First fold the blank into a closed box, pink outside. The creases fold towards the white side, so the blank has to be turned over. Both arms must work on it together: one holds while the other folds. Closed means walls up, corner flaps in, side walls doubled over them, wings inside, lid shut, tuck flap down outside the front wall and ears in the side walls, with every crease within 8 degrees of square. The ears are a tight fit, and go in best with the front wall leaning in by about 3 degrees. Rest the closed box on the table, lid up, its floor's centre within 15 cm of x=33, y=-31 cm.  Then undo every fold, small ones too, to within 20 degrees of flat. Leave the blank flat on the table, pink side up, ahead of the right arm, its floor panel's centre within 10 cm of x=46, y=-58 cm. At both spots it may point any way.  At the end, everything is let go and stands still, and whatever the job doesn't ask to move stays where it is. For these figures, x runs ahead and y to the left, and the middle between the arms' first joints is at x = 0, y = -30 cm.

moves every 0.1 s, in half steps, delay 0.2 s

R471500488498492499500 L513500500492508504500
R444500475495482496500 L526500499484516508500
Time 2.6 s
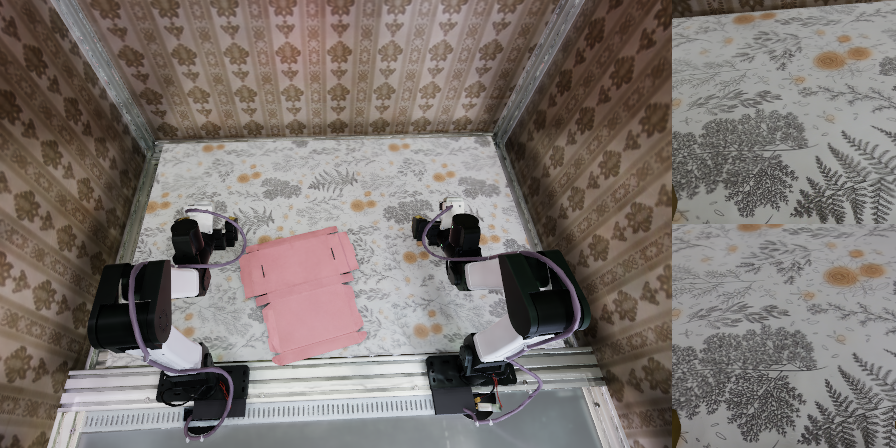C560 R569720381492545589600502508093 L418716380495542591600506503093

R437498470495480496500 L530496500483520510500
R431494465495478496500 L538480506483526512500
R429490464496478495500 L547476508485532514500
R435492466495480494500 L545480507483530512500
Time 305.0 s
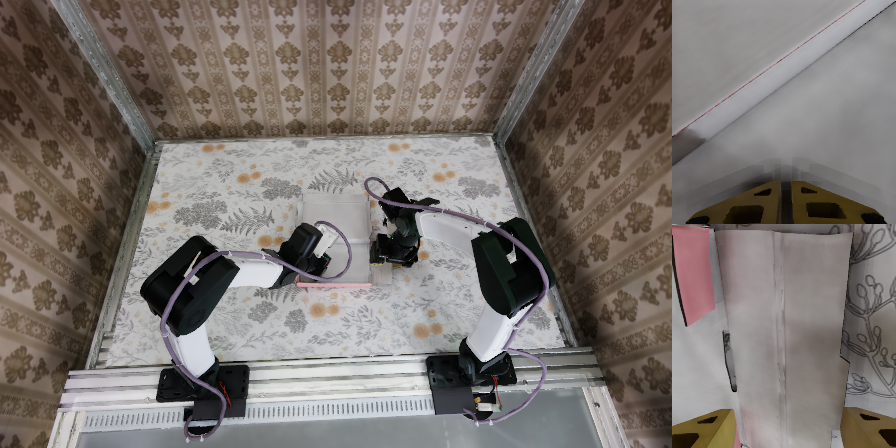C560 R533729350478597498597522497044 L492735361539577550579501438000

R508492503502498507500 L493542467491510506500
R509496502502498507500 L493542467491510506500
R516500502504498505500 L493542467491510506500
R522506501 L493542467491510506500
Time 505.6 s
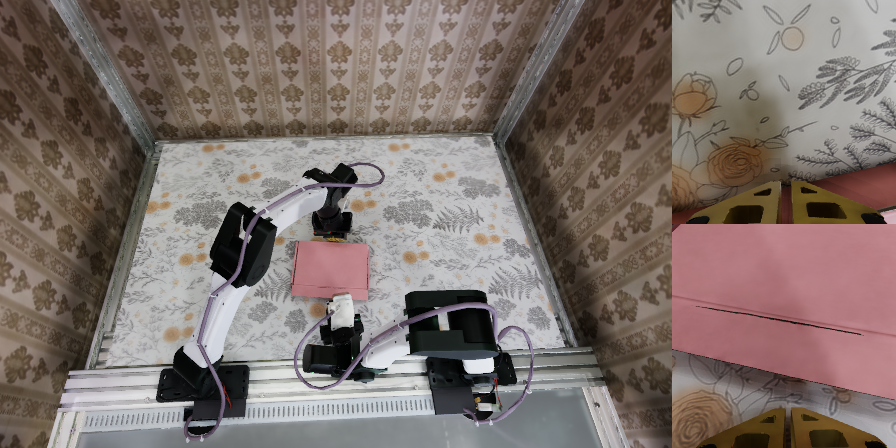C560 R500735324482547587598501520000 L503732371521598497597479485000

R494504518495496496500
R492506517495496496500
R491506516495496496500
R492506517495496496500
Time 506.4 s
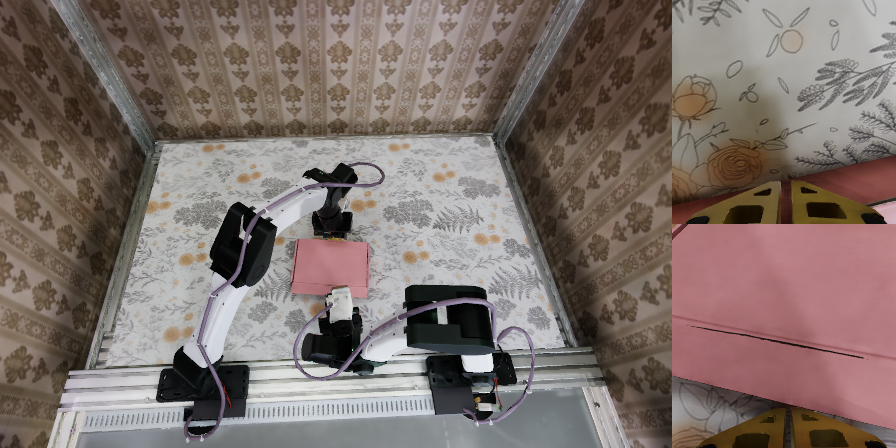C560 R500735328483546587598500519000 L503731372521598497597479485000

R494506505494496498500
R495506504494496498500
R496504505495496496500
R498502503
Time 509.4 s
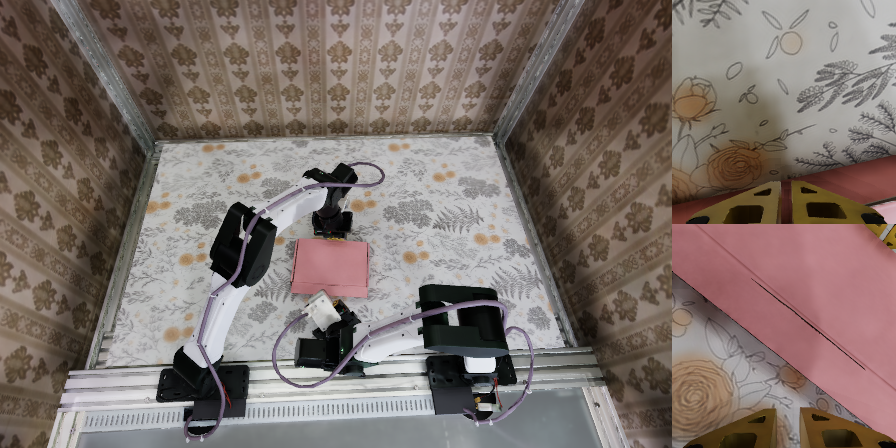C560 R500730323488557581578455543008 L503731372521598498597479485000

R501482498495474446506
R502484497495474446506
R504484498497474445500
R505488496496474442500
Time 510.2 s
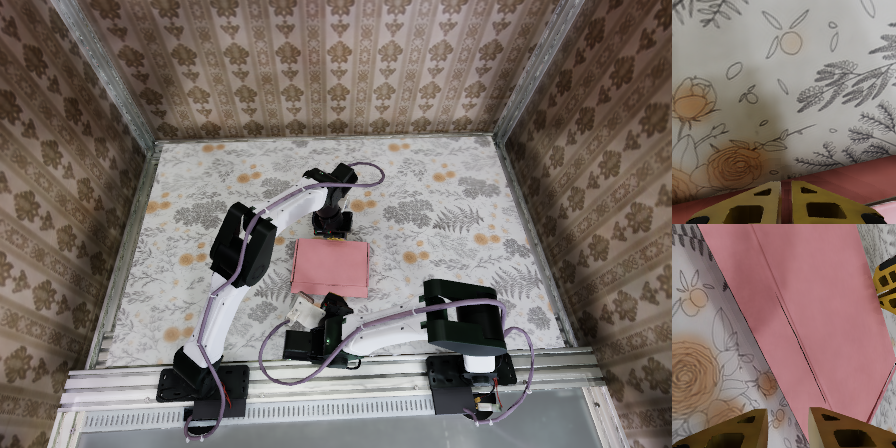C560 R498724325496562578537428559018 L503731372521598498597479485000

R512498497496474439500
R513510500493482452500
R513520502494488465500
R514526505492494477500
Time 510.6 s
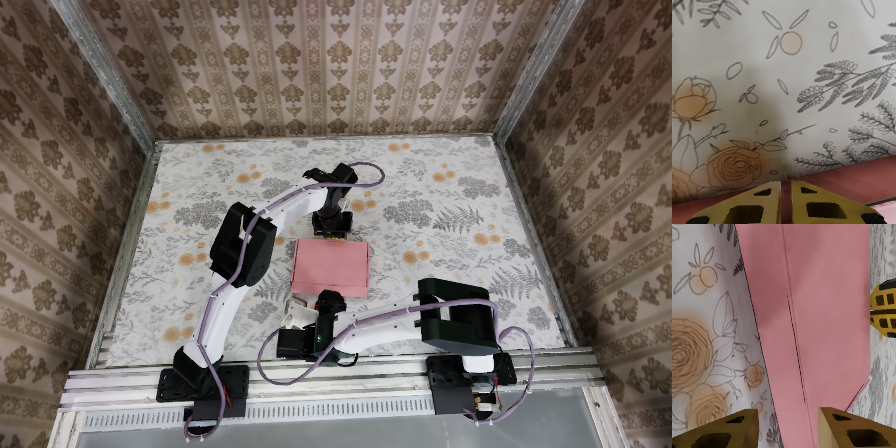C560 R498722325501563578513423562024 L503731372521598498597479485000

R510522503495496484500
R507522500494498488506
R506526499494498491506
R506530499494498491500
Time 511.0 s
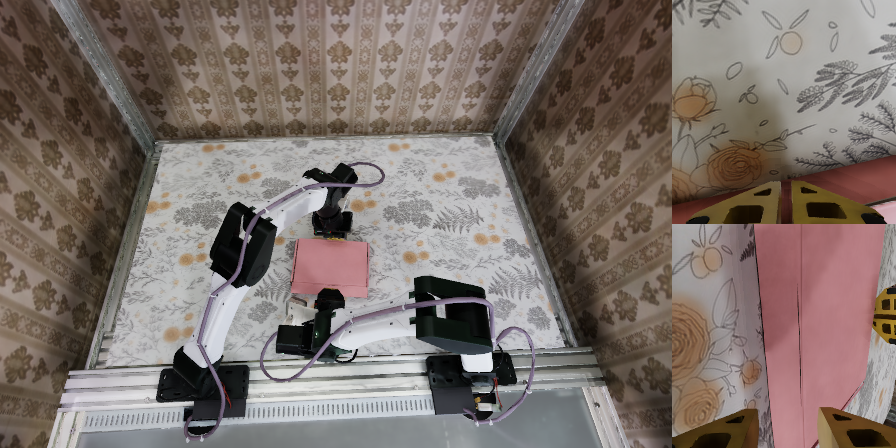C560 R499724327504564577507423563025 L503731372521598498597479485000

R506532502493498492500
R507532500494498491500
R508528499496500492500
R506522495496500492500
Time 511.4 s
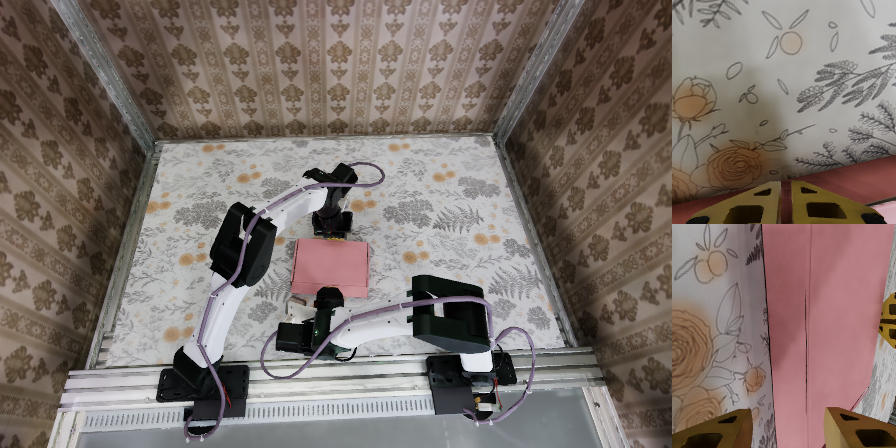C560 R499726328504565576507424565029 L503731372521598498597479485000

R508518493496500492500
R508516493496498492500
R508516493498498493500
R506514495496500495500
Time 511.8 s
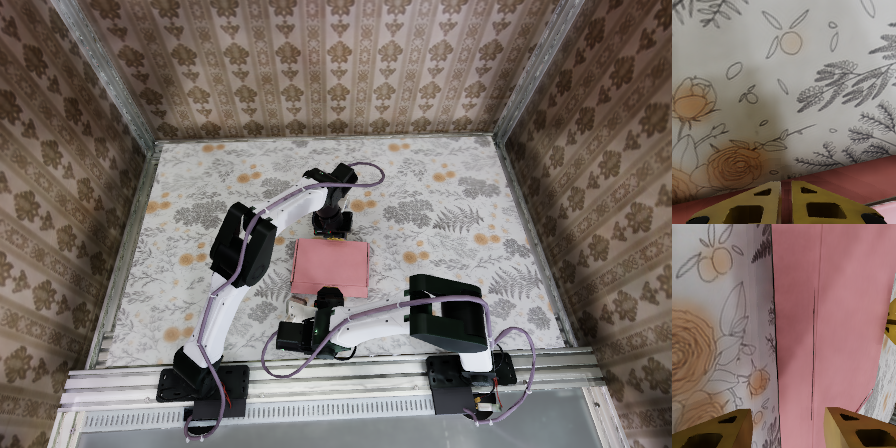C560 R499727328505565576506424565029 L503731372521598498597479485000

R506510495
R504506495
R502500497
hold
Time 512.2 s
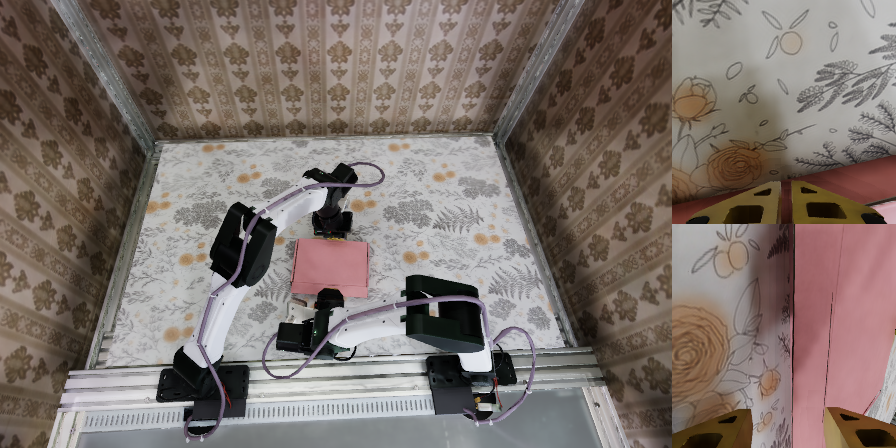C560 R500728327506566575505425566029 L503731372521598498597479485000

hold
hold
hold
hold
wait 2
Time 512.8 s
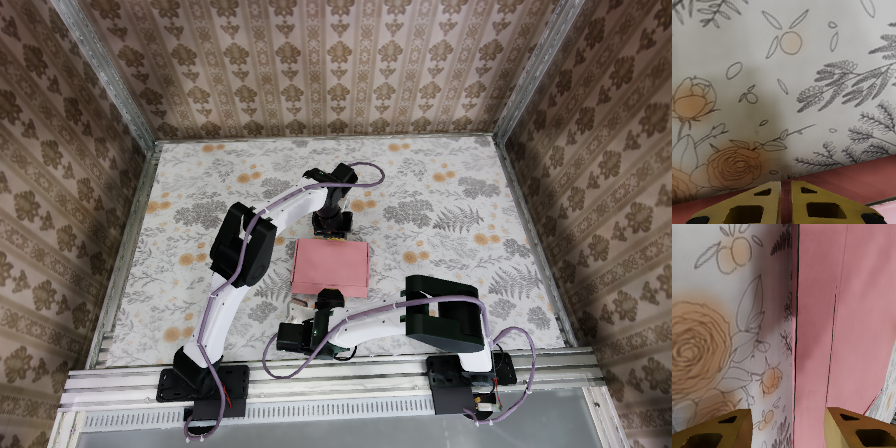C560 R500729327506566575504425566029 L503731372521598498597479485000

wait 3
R497500508
R498502513
R497502518
R496504522
R495504526
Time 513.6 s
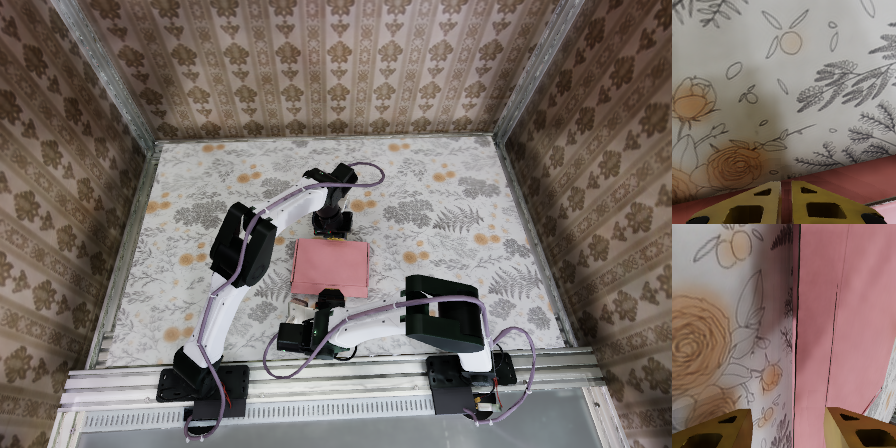C560 R501729328507566575504425566029 L503731372521598498597479485000

R493504525
R493504525
R495504524
R497504520
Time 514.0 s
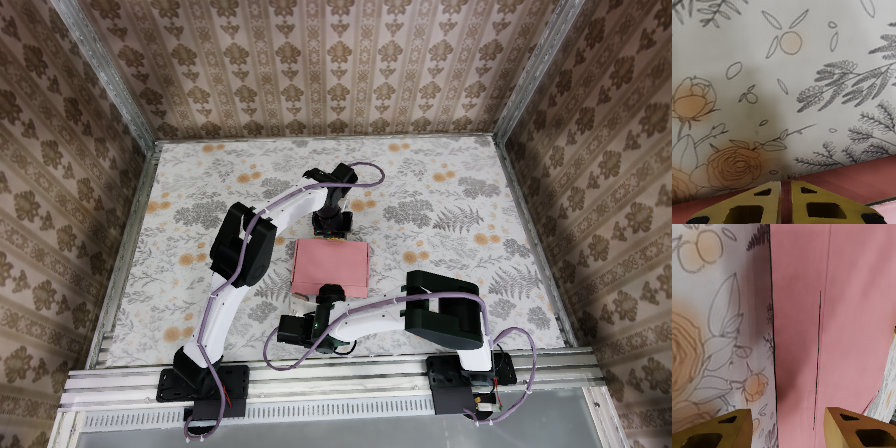C560 R501729331508566574505425566029 L503731372521598498597479485000

R498504519
R497504520
R497504518
R496502515
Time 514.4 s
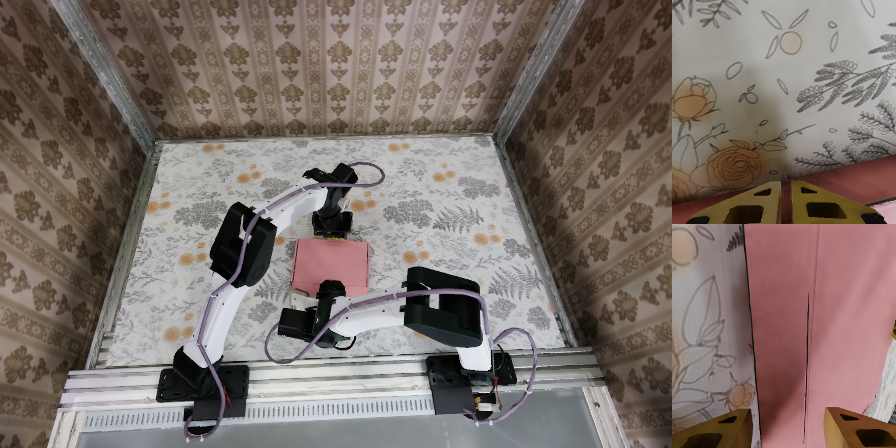C560 R501729333508566574504425566029 L503731372521598498597479485000

R497502508
R497502508
R498502506
R498502506
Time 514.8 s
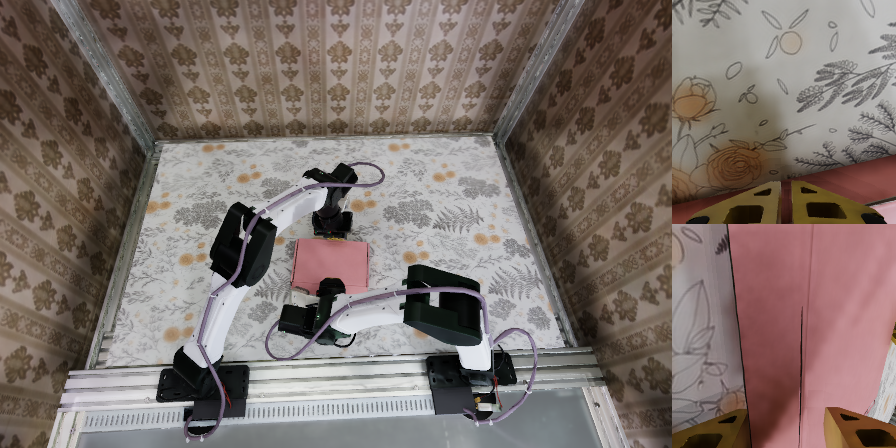C560 R501729335508567574504425567029 L503731372521598498597479485000

R498500506
R495496504
R496496502
R497496500
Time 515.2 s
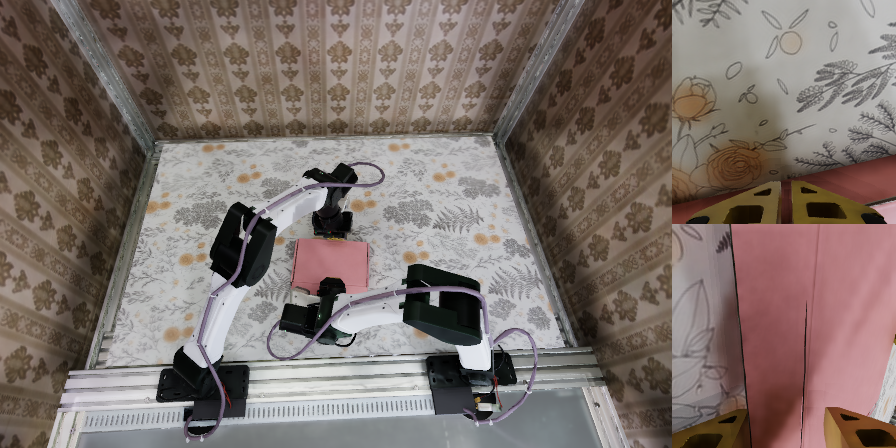C560 R501730335508566574503425566029 L503731372521598498597479485000

R498496499
R500496500
R500496500
hold
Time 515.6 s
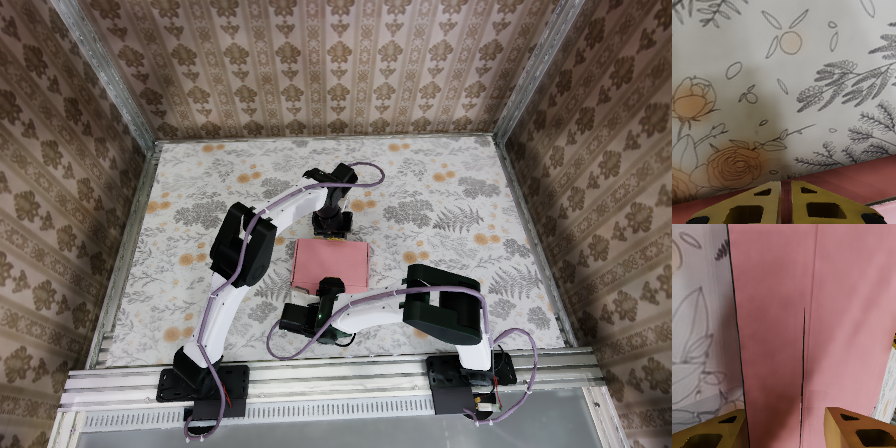C560 R501730335507566574503425566029 L503731372521598498597479485000

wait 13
R500494500
R500488500
R499484502
R499482502
R502480501
R502480501
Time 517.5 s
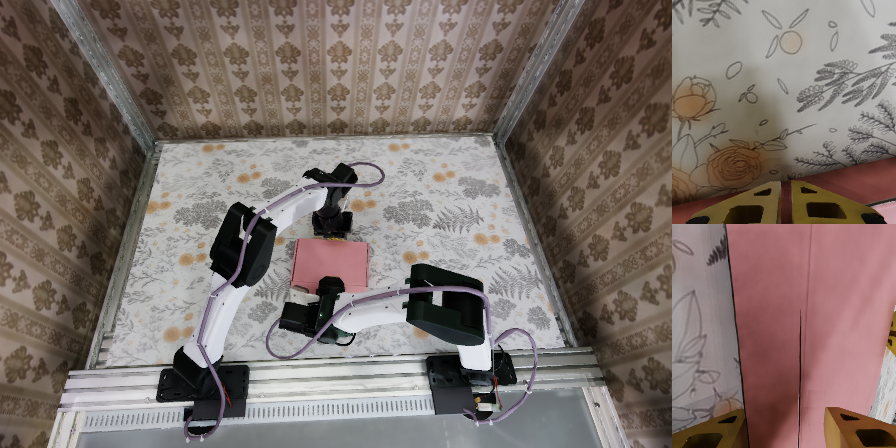C560 R500728335505567574505425566029 L503731372521598497597479485000

R500478503
R498476503
R498480503
R495484504
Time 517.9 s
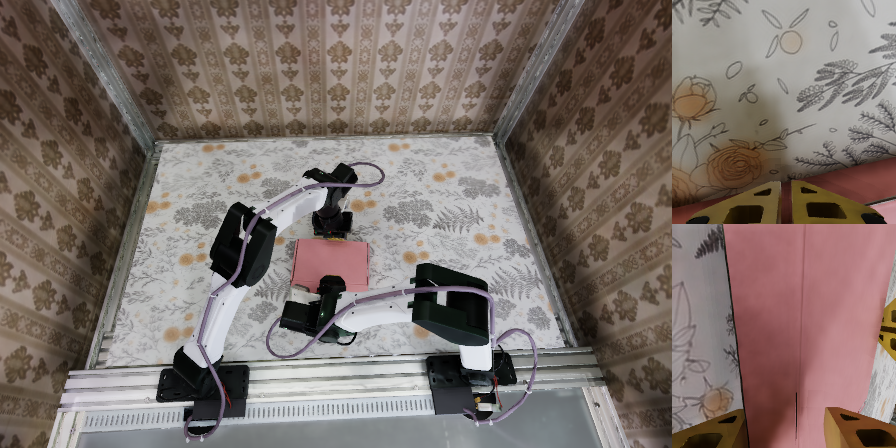C560 R501726335506567574504425566029 L503731372521598497597479485000

R495486504
R493488502
R492488504
R492488504
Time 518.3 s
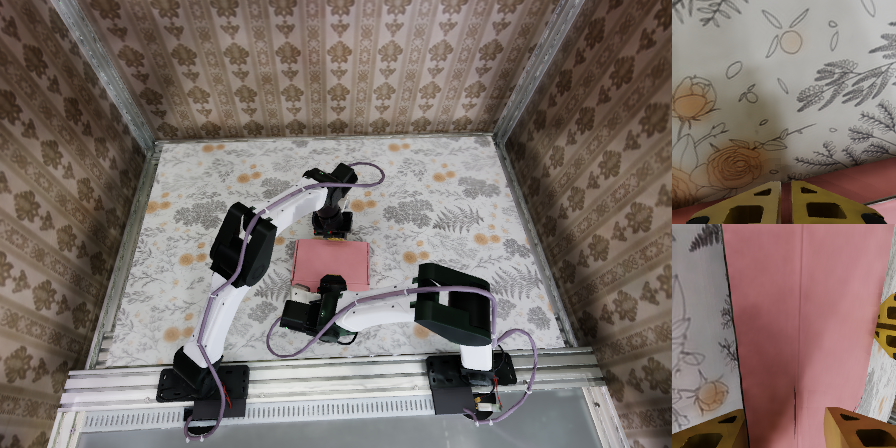C560 R501726335506567574504425567029 L503731372521598497597479485000

R493490502
R498496503
hold
hold
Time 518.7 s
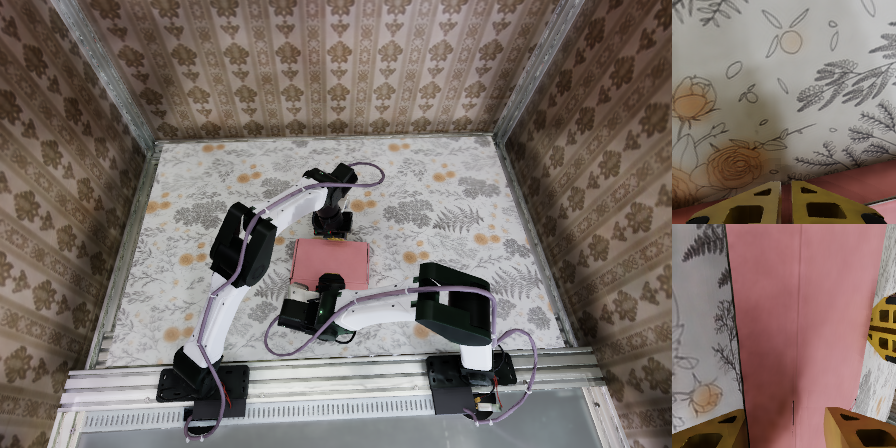C560 R500724336506567574504425566029 L503731372521598497597479485000

hold
R500502500
R500502497
R500504497
R498506496
R499506494
R499508494
R499510492501502498493
R499510492501502498493
R499512492503502500492
R500516493502502501495
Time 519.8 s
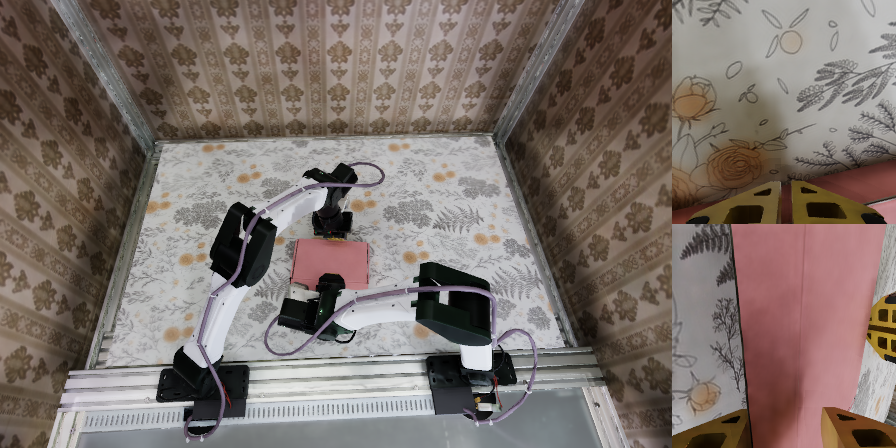C560 R500724336506567574504425567023 L503731372521598497597479485000

R502518491502502501493
R502520491
R501520488501502498494
R501522488
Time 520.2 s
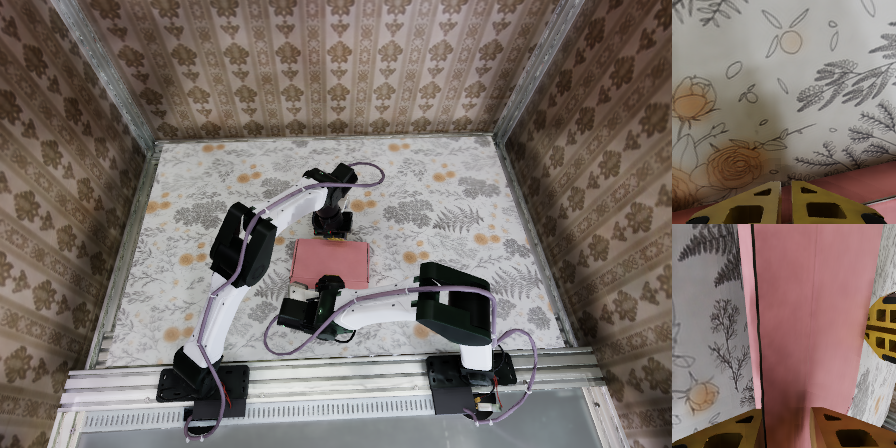C560 R500724336506567574504425567015 L503731372521598497597479485000

R502524487501502498495
R502524487
R502524487
R502524487
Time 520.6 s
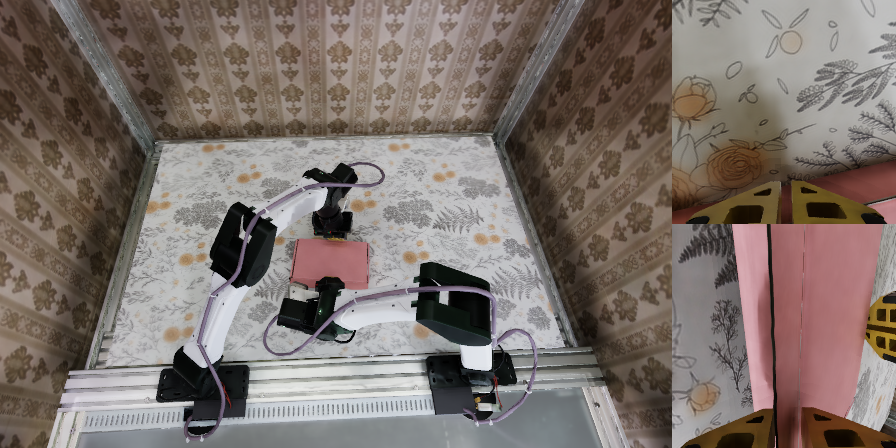C560 R500724335506567574505425566007 L503731372521598497597479485000

R503524490
R504522491
R505514496
R506506499503500500493
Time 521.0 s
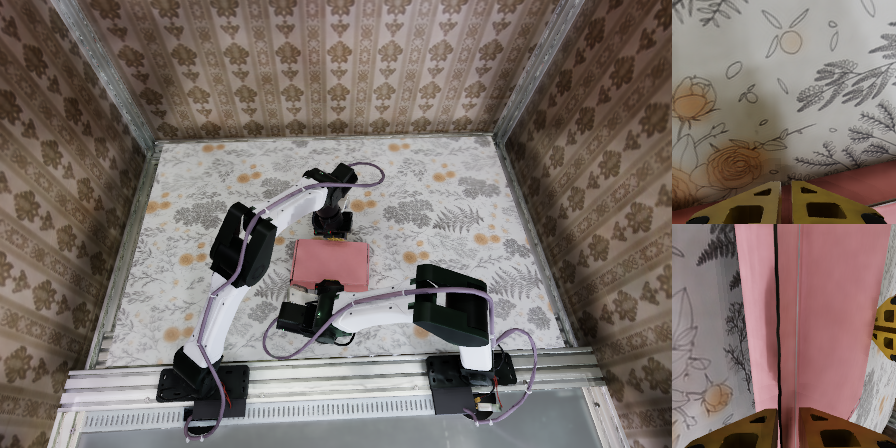C560 R500726334507567574505426567007 L503731372521598497597479485000

R504504501503500500493
R504504501
hold
hold
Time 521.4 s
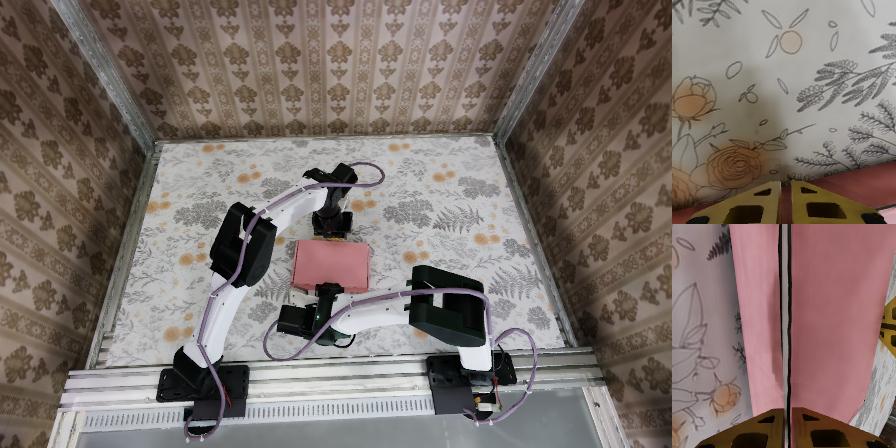C560 R501726334507566575505425566001 L503731372521598497597479485000

hold
hold
hold
hold
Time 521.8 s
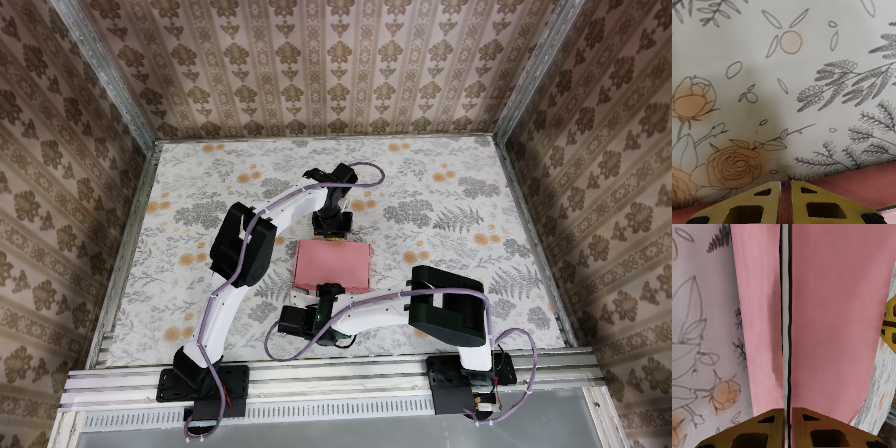C560 R501727334508566575504425566001 L503731372521598497597479485000

R498500499500500500516
R498500499498500499516
R498500499498500499511
hold
hold
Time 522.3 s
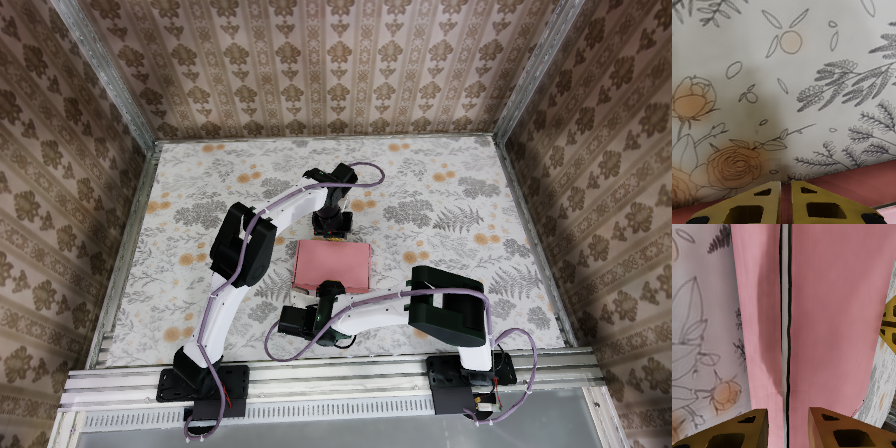C560 R501727334508566575504425566015 L503731372521598497597479485000

hold
R497498500
R497498500
R497498500
R497498500
R496500505
R497502508
R499506512
R499510514
R500508513
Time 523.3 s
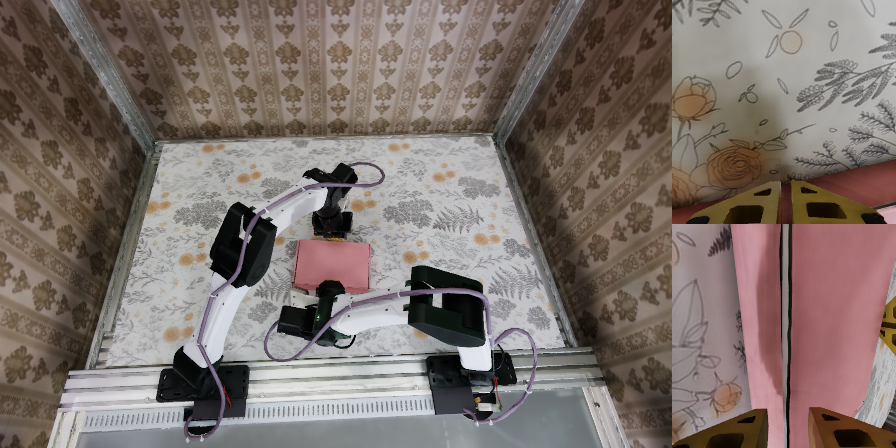C560 R501727334508566575504425566015 L503731372521598497597479485000

R502508511
R503506510
R502506507
R504506508
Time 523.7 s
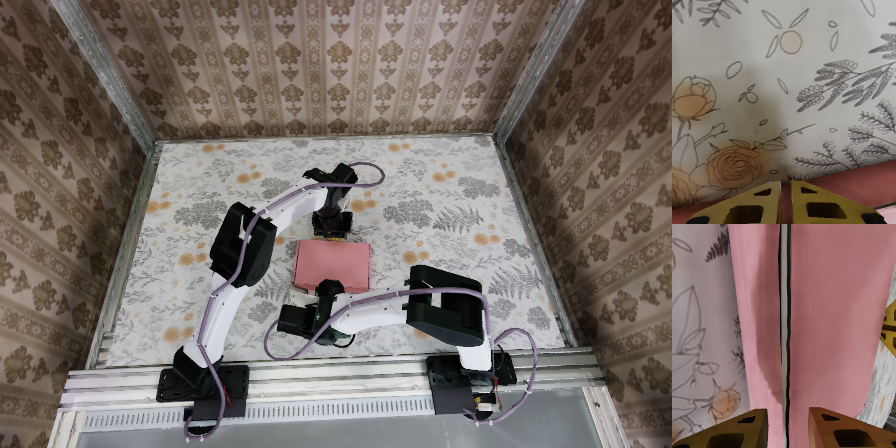C560 R500727334507566575505425566015 L503731372521598497597479485000

R504506508
R504506505
R503506502
R504506498
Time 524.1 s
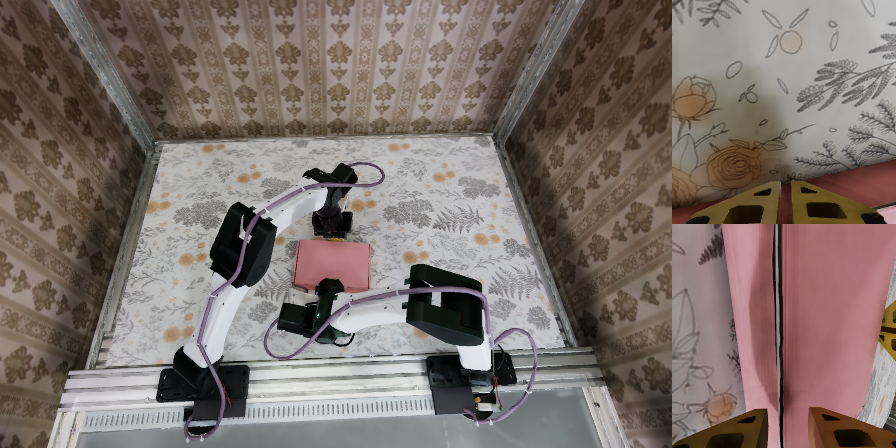C560 R500727335507566575505425566015 L503731372521598497597479485000

R504506498
R504506498
R506504499
R506504499
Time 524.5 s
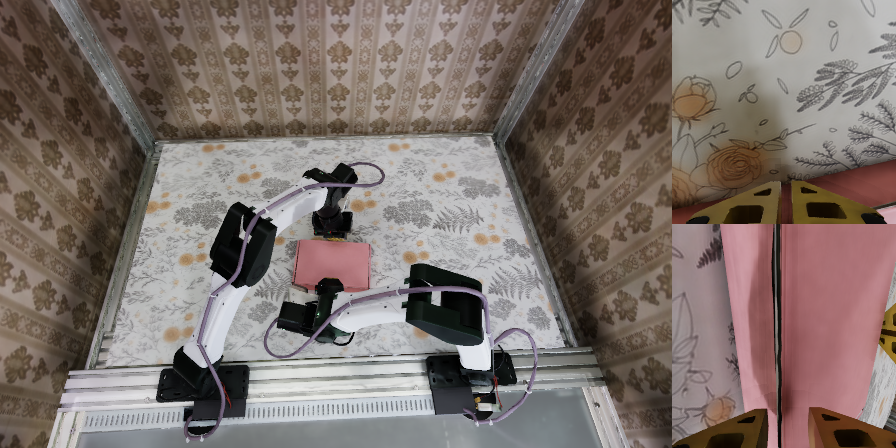C560 R500728336507566575504425566015 L503731372521598497597479485000

R506502499
hold
hold
hold
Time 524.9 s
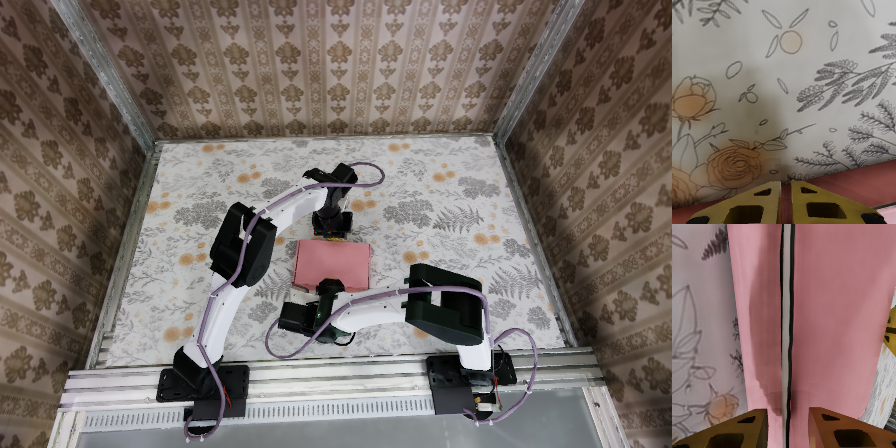C560 R501728335508566575504425566015 L503731372521598497597479485000

R499498502 L500500497
R500498503 L498500496
R499498504 L499500494
R499500504 L501494496
R498498506 L502492497
R498498506 L502492494
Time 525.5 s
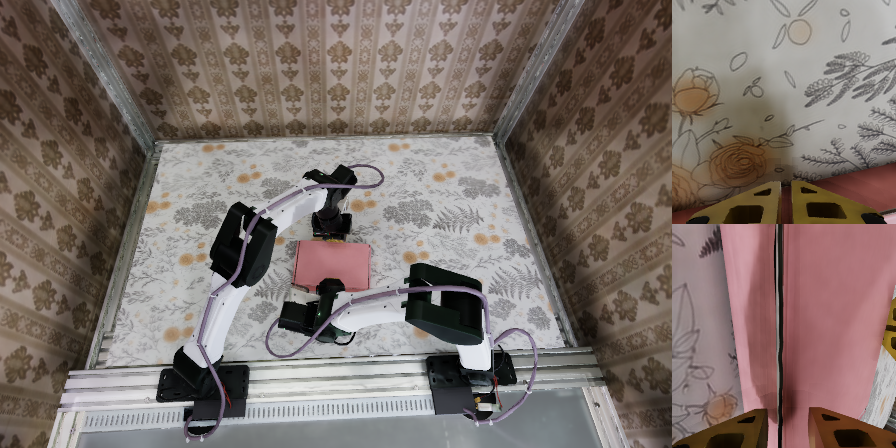C560 R501728336508566574503425566015 L503733371520598496597479485000

R500498507 L503488492
R498498509 L502484491
R500498510 L501484488
R499498512 L501484486
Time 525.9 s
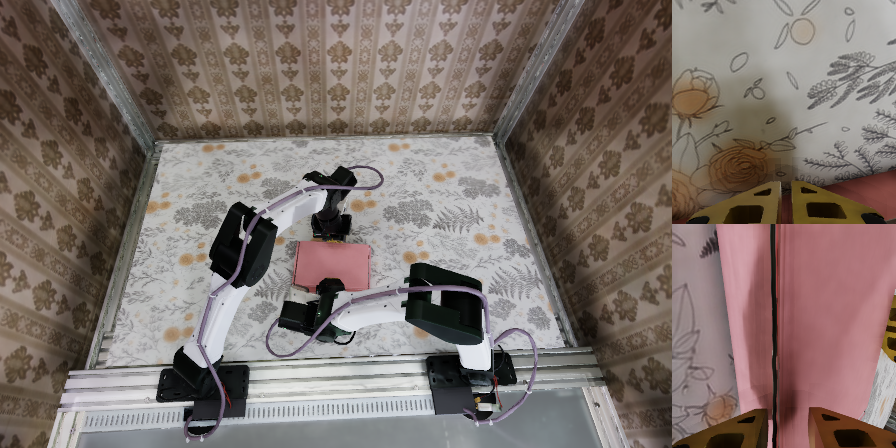C560 R501728336508567574503425567015 L503733371521598497597479485000

R499498512 L500484487
R500498510 L501484486
R499496512 L501486486
R500496510 L500486487
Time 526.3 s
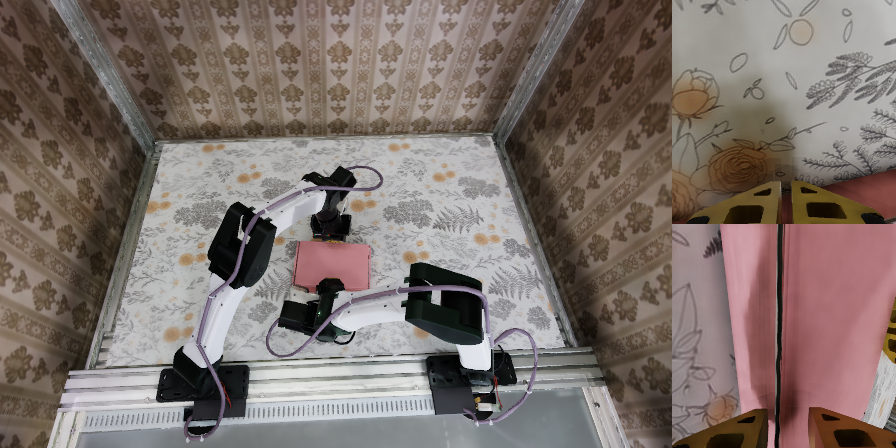C560 R501728336508567574502426567015 L503733371521598498596478485000

R500496510 L501486486
R500496510 L501486486
R500496510 L502488487
R501496508 L501492488
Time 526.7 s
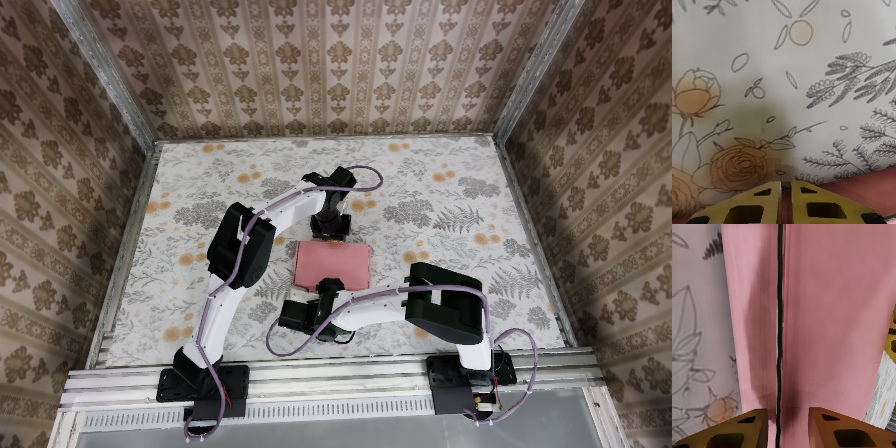C560 R501729336507567574502426567015 L503732371521598499597479485000

R501494508 L498498489
R500494507 L497500490
R501494506 L497500490
R501494506 L497500490
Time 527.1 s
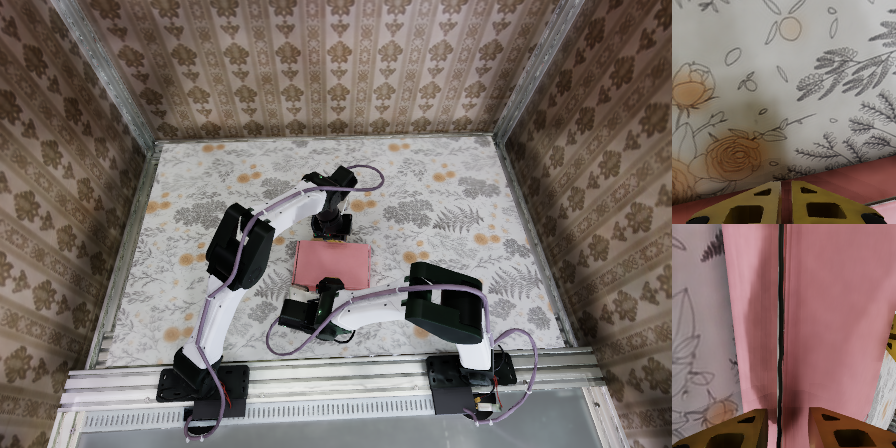C560 R501729336507568573503426568015 L503731370521598500597479485000

R501494506 L496500492
R501494506 L497502490
R501494506 L496500492
R501494506 L498500493
R501494506 L498500493
R500494503 L498500499
R500492497 L498500503
R499492494 L498498509
R500490490 L501502516
R500490490 L500506517
R500492490 L502514521
R500492490 L503520535508498499500
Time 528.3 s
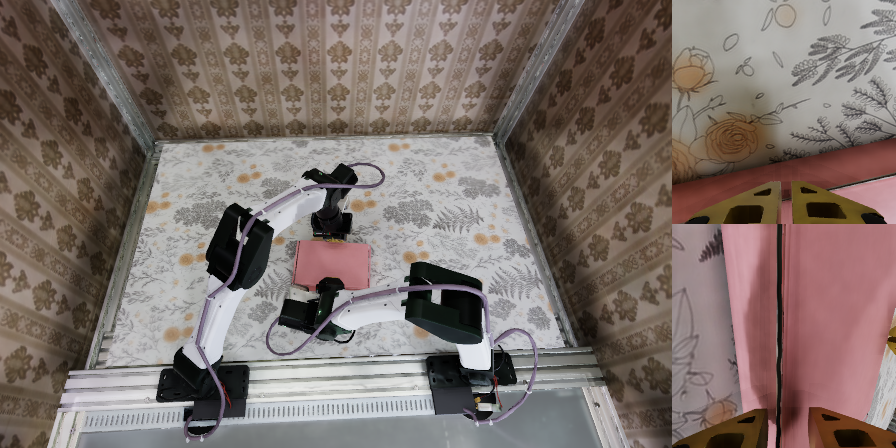C560 R501729337507567574503426567015 L503728368521598494597479486000

R498494489 L509520547515498496500
R500494487 L512520554518498496500
R497478470 L512496557518498496500
R495462454 L512474557518498496500
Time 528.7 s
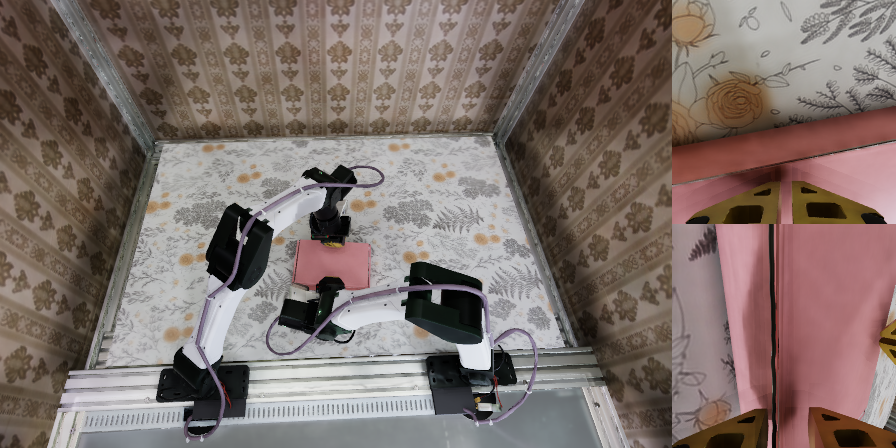C560 R501728337508566575504425566015 L502728365519598490597479486000

R493448440 L511452551518498496500
R488434433 L503444540514500498500
R503442450498506519500 L477462518520512500500
R523454467495514534500 L454478501528522499500
